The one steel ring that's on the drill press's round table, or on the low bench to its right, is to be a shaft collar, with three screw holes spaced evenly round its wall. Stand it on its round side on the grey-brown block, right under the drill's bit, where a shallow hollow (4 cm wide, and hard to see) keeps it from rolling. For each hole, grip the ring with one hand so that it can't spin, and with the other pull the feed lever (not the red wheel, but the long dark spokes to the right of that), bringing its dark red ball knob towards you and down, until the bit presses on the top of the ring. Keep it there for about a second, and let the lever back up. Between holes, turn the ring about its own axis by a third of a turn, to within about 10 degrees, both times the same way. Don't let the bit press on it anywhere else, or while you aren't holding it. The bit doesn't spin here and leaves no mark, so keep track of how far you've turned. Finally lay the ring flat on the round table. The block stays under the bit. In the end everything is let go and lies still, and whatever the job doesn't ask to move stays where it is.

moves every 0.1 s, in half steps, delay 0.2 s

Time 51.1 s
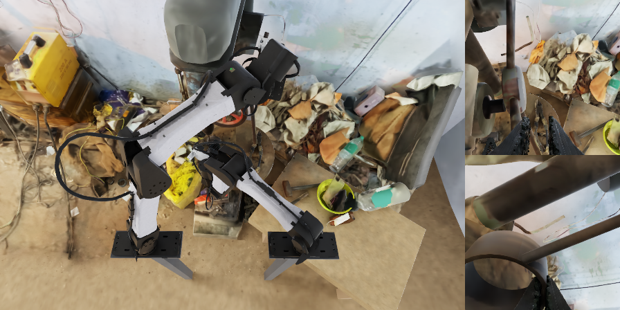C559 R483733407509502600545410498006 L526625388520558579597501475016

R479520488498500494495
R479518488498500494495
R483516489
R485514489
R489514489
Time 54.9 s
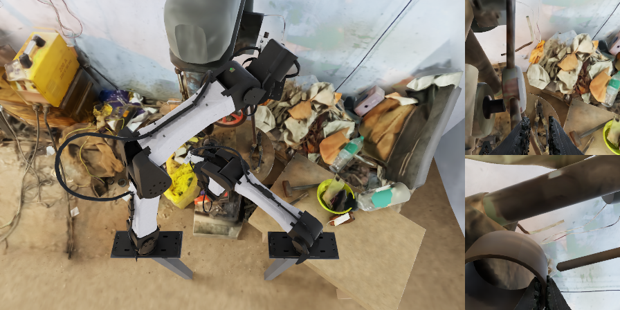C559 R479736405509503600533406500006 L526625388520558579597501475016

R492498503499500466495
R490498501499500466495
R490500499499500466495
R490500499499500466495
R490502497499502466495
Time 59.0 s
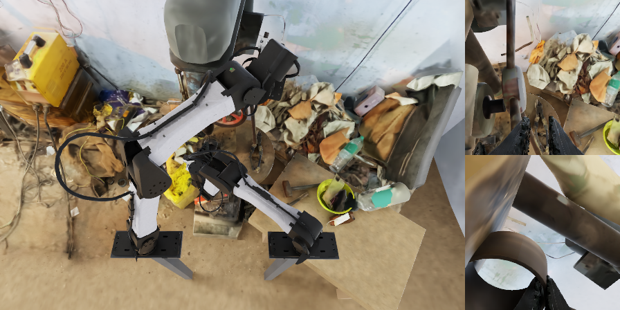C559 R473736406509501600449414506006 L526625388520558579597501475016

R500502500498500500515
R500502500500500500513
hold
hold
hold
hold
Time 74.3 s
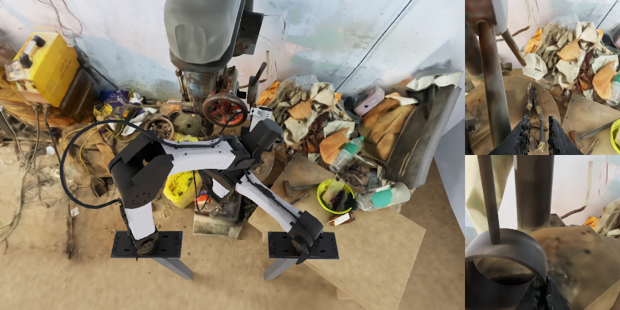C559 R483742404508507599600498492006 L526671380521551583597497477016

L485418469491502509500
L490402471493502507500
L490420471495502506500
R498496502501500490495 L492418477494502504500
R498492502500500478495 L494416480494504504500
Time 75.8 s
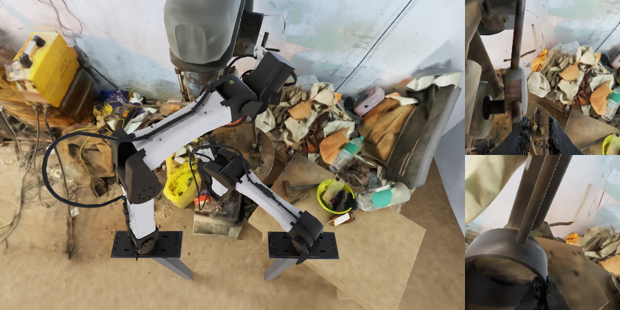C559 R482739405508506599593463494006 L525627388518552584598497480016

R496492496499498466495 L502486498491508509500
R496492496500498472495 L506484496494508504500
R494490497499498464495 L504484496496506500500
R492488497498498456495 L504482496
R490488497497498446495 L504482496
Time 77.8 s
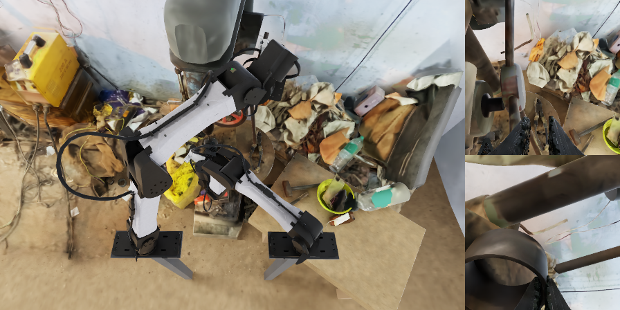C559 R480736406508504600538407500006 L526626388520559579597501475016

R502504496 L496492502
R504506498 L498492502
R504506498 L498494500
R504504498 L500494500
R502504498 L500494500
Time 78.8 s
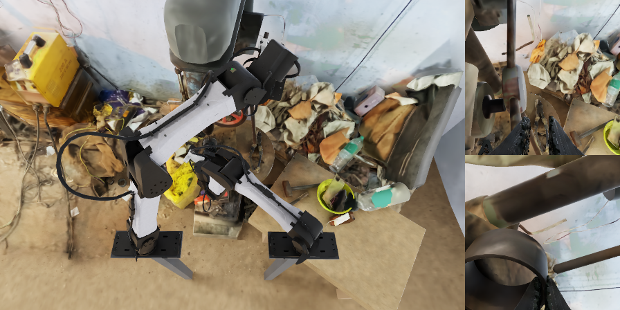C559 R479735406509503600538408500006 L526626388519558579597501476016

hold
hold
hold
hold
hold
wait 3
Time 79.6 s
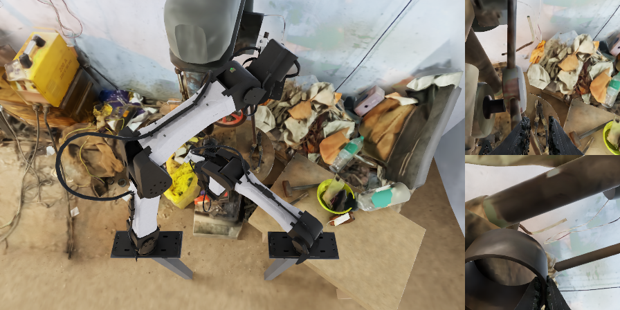C559 R479736406509503600539408499006 L526625388520557579597501476016

hold
R498502500499500494495
R498502498499500488495
R496500498498500480495
R494500499498500472495
R492500499497500466495
R492500499497500462495
R492502499496500458495
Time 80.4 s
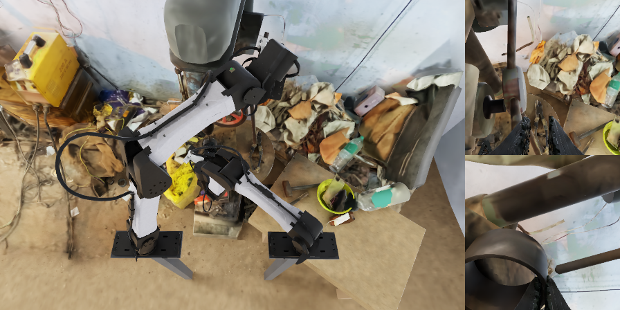C559 R479735406509502600533406499006 L526625388520557579597501476016

R494504499496500454495
R494504499496502450495
R494506499496502448495
R494508499494502448495
R494508499494502448495
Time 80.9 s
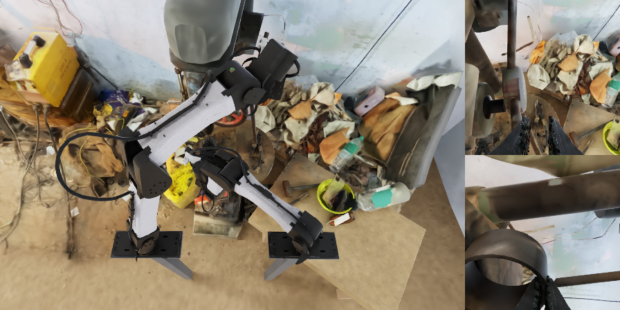C559 R477734406508501600513401500006 L526625388520557579597501476016

R494508499493502446495
R492508499493502446495
R496508500494502458495
R498508500495502470495
R500510500496502480495
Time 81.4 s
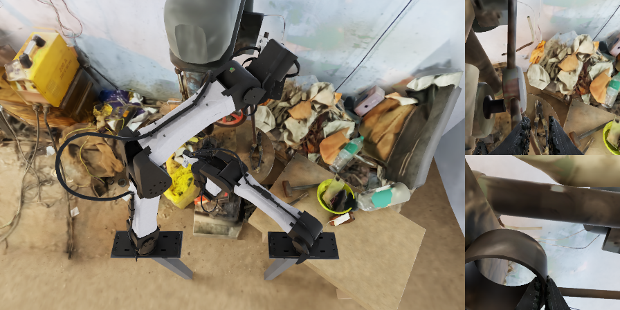C559 R475734406508500600488401501006 L526625388520557579597501476016

R502508500495502484495
R502508500495502488495
R502508500495502488495
R502506500495502490495
R500506500497500492495
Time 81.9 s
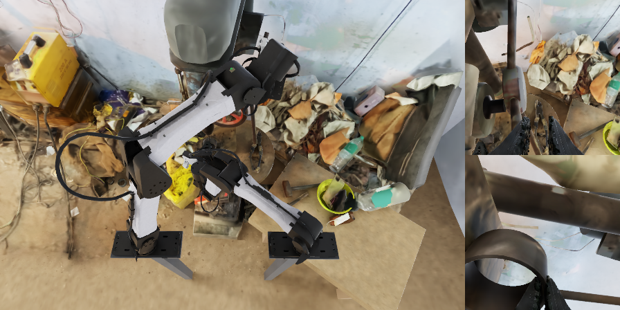C559 R475735406509500600481402501006 L526625388520557579597501476016

R500506500498500494495
R498504500
R498504500
R498504500
R498504500
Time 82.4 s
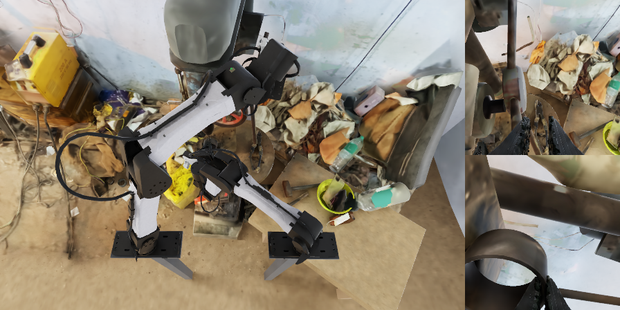C559 R475735406510500600478402502006 L526625388520557579597501476016

R498504500
R498504500
R498504500
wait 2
R494502501497498488495
R490502501496500476495
R488504501495500464495
R488504501495500460495
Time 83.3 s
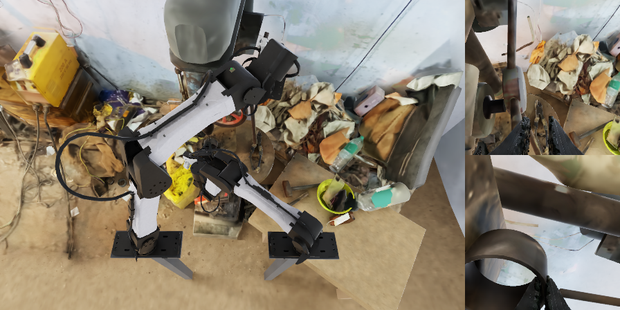C559 R475735406510500600476403503006 L526625388520557579597501476016

R490506499494498458495
R490506497495498460495
R494506497497498470495
R496506498498500482495
R498504498499500492495
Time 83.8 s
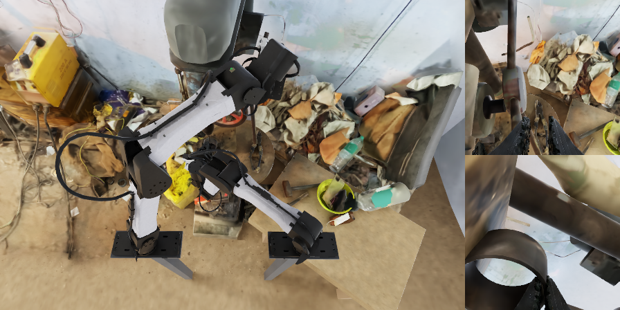C559 R473735406510502599455411506006 L526625388520557579597501476016

R500504498
R500504496
R500502496
R500502496
R500504498
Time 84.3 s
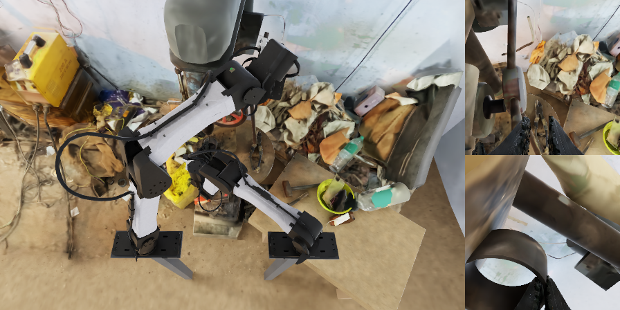C559 R473736406510502599449414507006 L526625388520557579597501476016

hold
hold
hold
hold
hold
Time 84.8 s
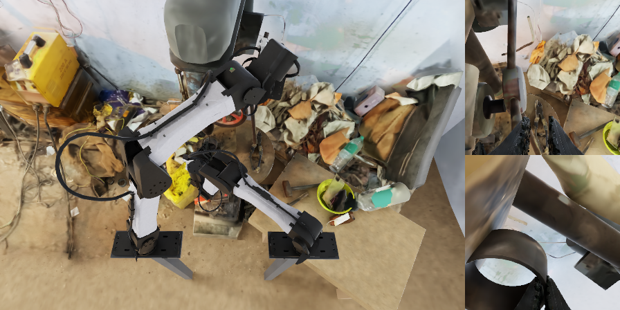C559 R473736406511502599449414507006 L526625388520557579597501476016

hold
hold
L498522482
L497542466
L494564454
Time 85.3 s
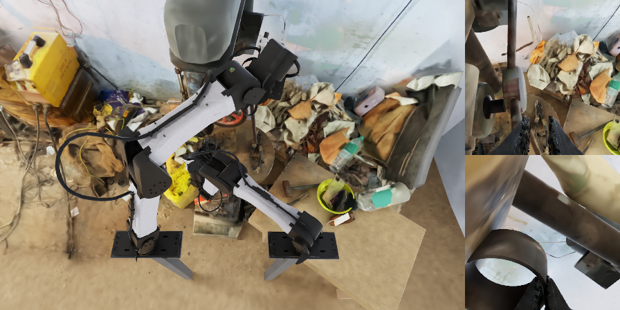C559 R473736406511501599450414507006 L526626388520557579597501476016

L496576448
L498592448495502506500
L500612454491502511500
L501624460489502511500
L501632464487502511500
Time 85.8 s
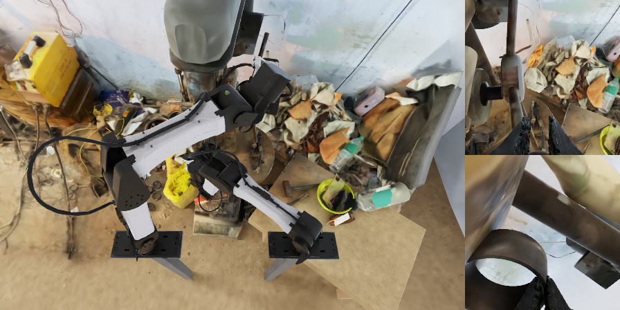C559 R473736406511501599450414507006 L524631381522552583597497476016

L502622474485502513500
L504620482485502515500
L503616488485502513500
L503616486485504513500
L503610486485504513500
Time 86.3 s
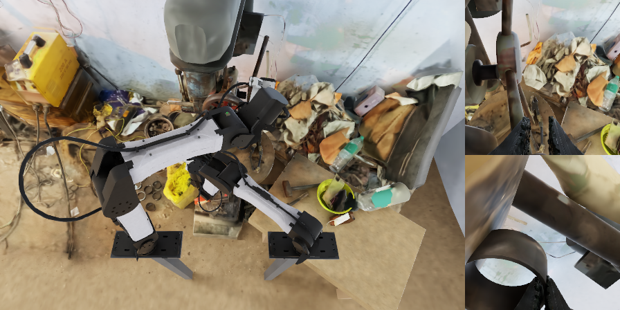C559 R473736406511501599450414507006 L523640377522550584597496477016

L503598486485504515500
L501592486485504515500
L501586488485504515500
L501590488485504515500
L501592488485504515500
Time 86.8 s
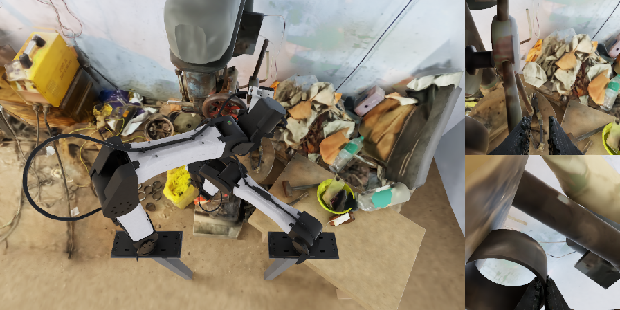C559 R473736406511501599450414506006 L524647377521550584597496477016

L501594488485504515500
L501592486485506517500
L501586486483506517500
L501582488483506517500
L501580488483506517500
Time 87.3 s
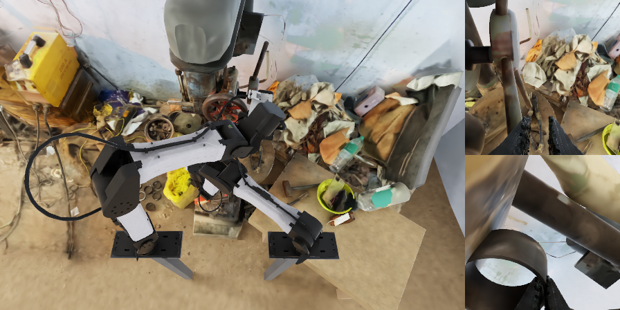C559 R473736406511501599450414506006 L524650377522549584597495478016

L501580486483506517500
L501580488483506517500
L501574488485504517500
L501564488487504515500
L499552490489504513500
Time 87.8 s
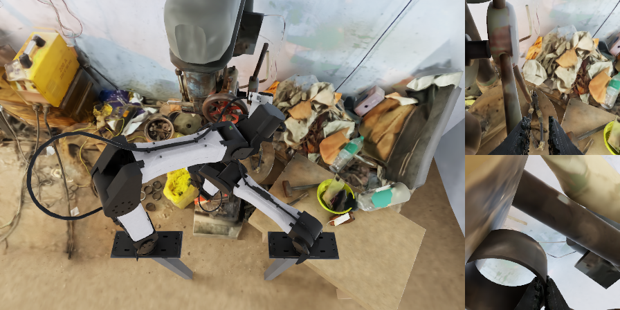C559 R473736406511501599450414506006 L524653376521551583597497477016

L499538490491504509500
L497528490493502507500
L497520492495502506500
L497514492494502504500
L498508494
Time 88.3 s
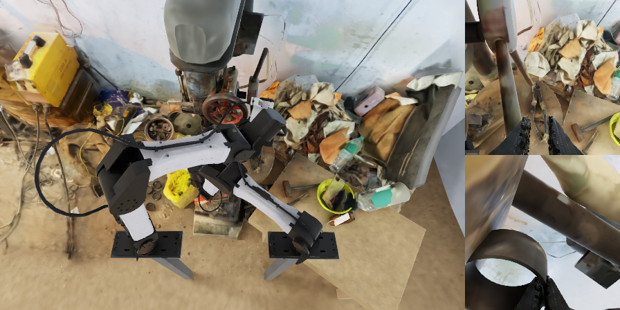C559 R473736406511501599450414506006 L524658376520554582597500477016

L498506494
L498506496
L498504496
L498504496
hold
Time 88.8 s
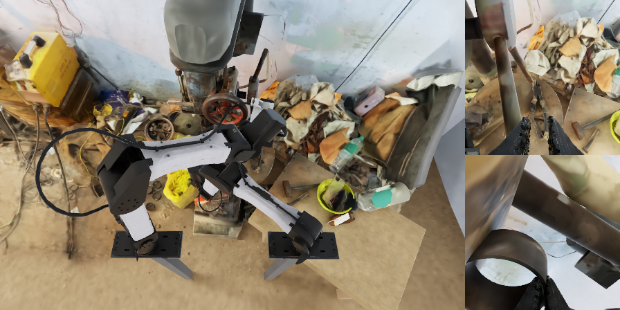C559 R473736406511501599450414506006 L524659376520555581597500476016

hold
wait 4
R500500498 L498526504
L499546506
R502500498 L499560508
L501548510
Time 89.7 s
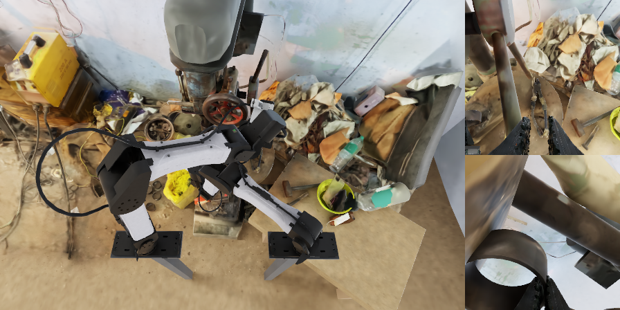C559 R473736406510501599450414506006 L524661375520556580597500476016

L501540514
L501538516
L502542518
L503544516
L503542516
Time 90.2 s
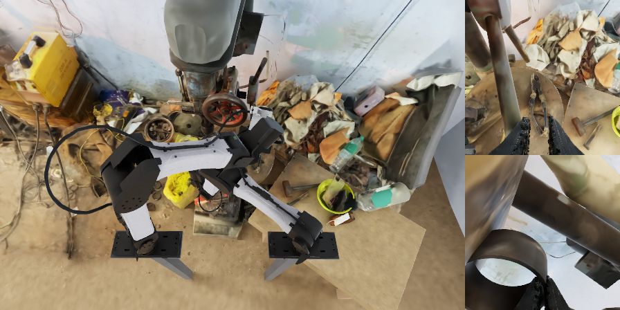C559 R473736406510501599450414506006 L524667375520556580597500476016

L503534516
L501534516
L501534516
L500538518
L500536518
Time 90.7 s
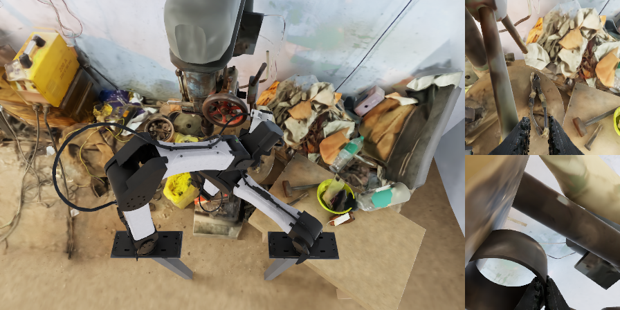C559 R473736406509501600450413506006 L524671376520556580597500475016

L497532516
L497528514
L497524512
L497524512
L497524512
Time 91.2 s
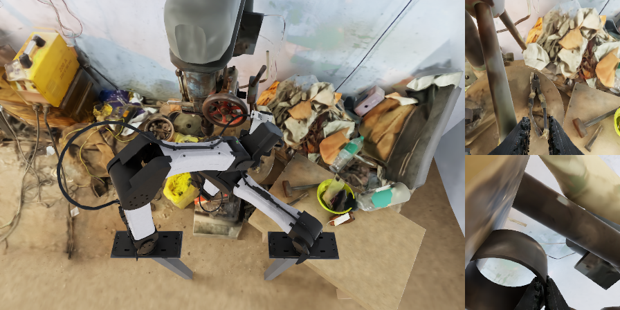C559 R473736406509501600450413506006 L525673376520556580597500475016

L497524512
L497524512
L497524512
L497524512
L497524512
R500498500 L496496504
L496468496
L495446492
L493418493
L492398495
L494382497
L496396498506496496500
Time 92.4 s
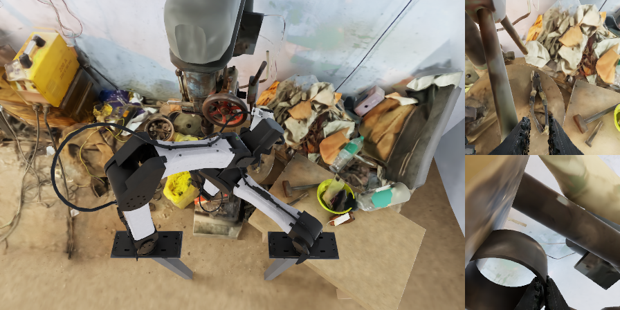C559 R473736406509501600450413506006 L524669375520559579597502474016

L499388506507496493500
L499382512509496491500
L499372516509496491500
R500496500 L500368526509498491500
R500496500 L499370536509498491500
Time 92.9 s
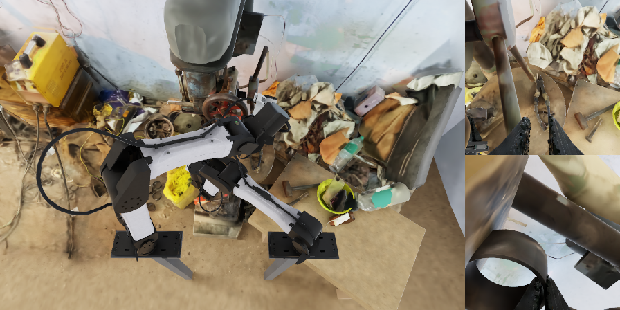C559 R473736406509501600450413506006 L524656375518560578597504475016

R500496500 L502380542507498491500
R500496500 L505416532505500494500
R500494500 L507434530506502498500
R500494500 L505444530
R500492500 L505442534
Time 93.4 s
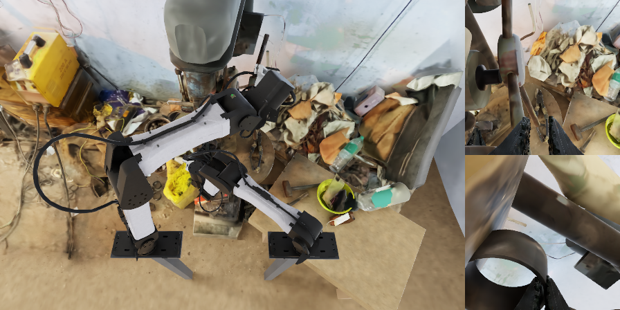C559 R473736406509501600450413506006 L524637380519558579597501477016

R500492500 L507442534508502495500
R500492500 L507446530507502493500
R500492502 L506450528507502493500
R500490502 L506454526507502493500
R500490500 L506454526507502493500
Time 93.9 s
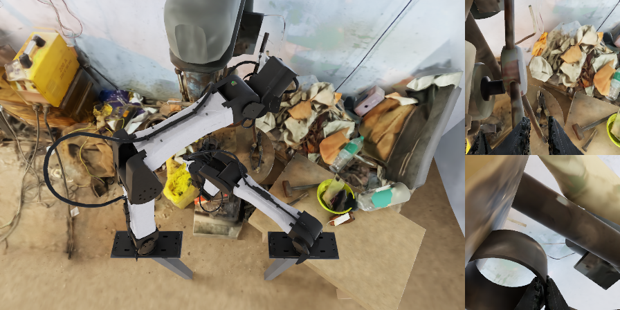C559 R473736406509501600450413505006 L525632383518560578597503476016

R500490502 L506454526507500493500
R500488502 L506454526509500493500
R500488502 L504456524510500495500
R500488502 L504462520510502495500
R500488502 L506464518509502493500
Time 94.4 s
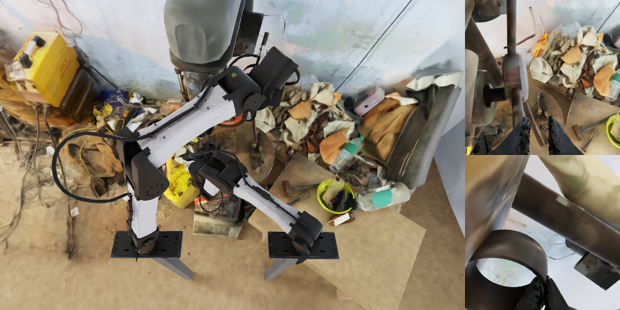C559 R473736406509501600450413505006 L525629386518560578597502476016

R500488502 L505466516509502493500
R500488502 L505466516509502493500
R500488502 L505466516509502493500
R500488502 L505466516509502493500
R500488502 L503470514507500493500
R500488502 L503474510507500493500
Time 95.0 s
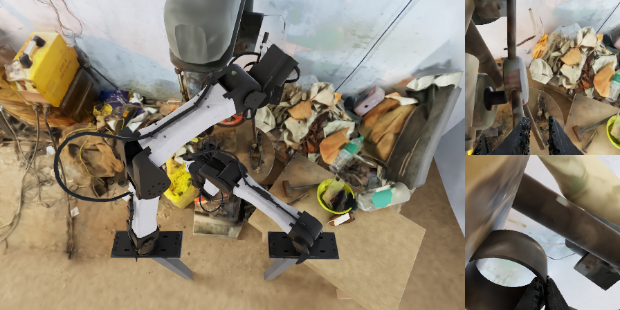C559 R473736406508501600450414505006 L525628387518560578597503475016

R500488502 L503482508506498496500
R500488502 L503482508506498496500
R500488502 L503482508506498496500
R500488502 L503484508505498494500
R500488502 L503484508505498494500
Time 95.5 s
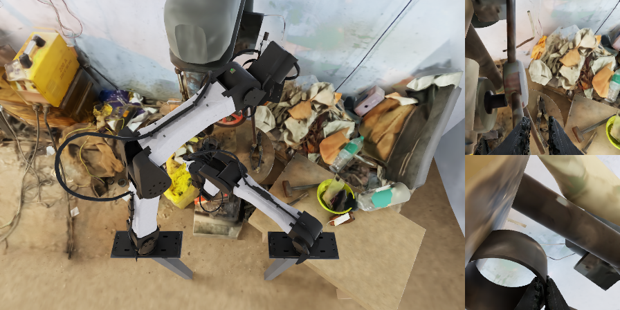C559 R473736406508501600450414505006 L525627387519560578597503474016

R500488502 L505484508505498494500
R500488502 L504484506505498494500
R500488502 L504484506505498494500
R500488502 L502486506505498494500
R500488502 L500488504504498496500
R500488502 L498490502
R500488502 L498494500
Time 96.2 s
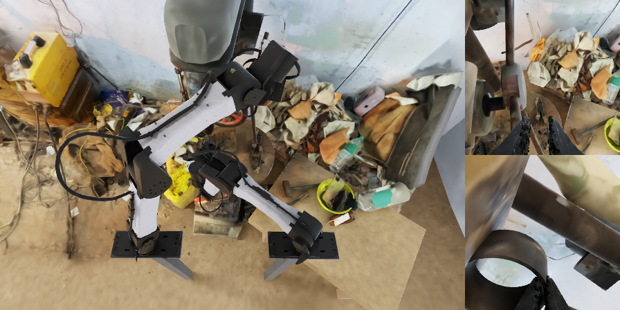C559 R473736406508501600450414505006 L526626387520559579597502474016

R500488502 L496494500
R500488502 L496496500
R500488502
R500488502
R500488502
R500488502
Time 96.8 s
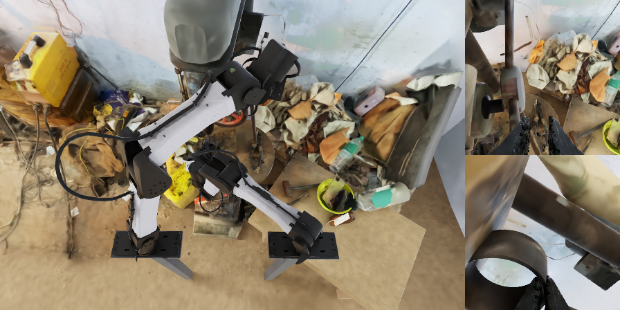C559 R473736406508501600450414505006 L526625388521558579597501474016

R500488502
R500492502 L497520484
R500496500 L493540468
L492564455
L491572443
L495580442494502504500
L497598442491504509500
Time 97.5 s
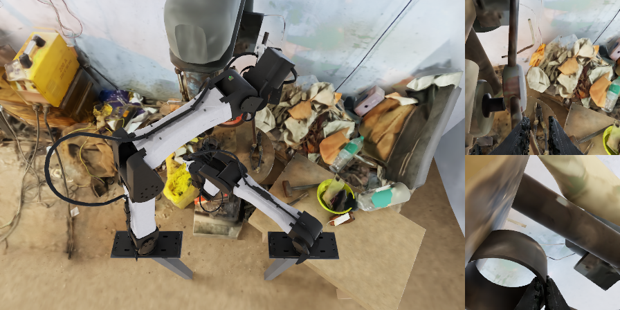C559 R473736406508501600450414505006 L525628387520554582597499477016

L497612446491504509500
L498620448489506511500
L498634454487506513500
L499644464485504513500
L499642468485504513500
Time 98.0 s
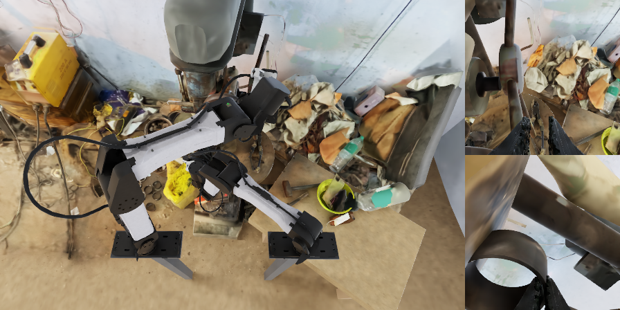C559 R473736406508501600450414505006 L524636380521550584597497478016

L500640476485504513500
L500630480487506511500
L499624484487506511500
L498612482487506513500
L501606484485506513500
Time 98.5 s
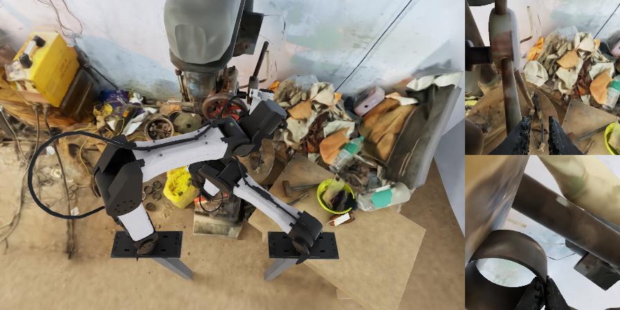C559 R473736406508501600450414505006 L524650377520551584598497478016

L501600484487508513500
L499596486487508513500
L501594484487508513500
L503588486487508511500
R500496502 L503578484487508511500
